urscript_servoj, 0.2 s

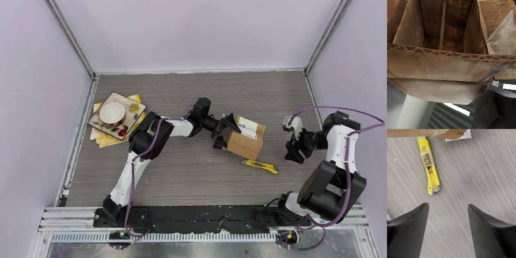R joints -31 77 58 -73 -40 -91, 218 -341 132, 31 56 -77, 87 -50 -2, 58. L joints -39 138 86 33 80 -110, 266 -136 134, -50 -86 -5, 52 -35 78, 81. Camera -171 -2 956, 51 3 -86, 0 -100 -3
servoj([-0.5413, 1.3408, 1.0048, -1.2663, -0.6908, -1.5942]) # right
rq_move(84) # right
servoj([-0.6802, 2.4133, 1.5044, 0.5760, 1.3974, -1.9157]) # left
rq_move(18) # left

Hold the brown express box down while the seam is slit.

servoj([-0.6801, 2.4080, 1.5062, 0.5507, 1.3947, -1.8836]) # left
rq_move(51) # left
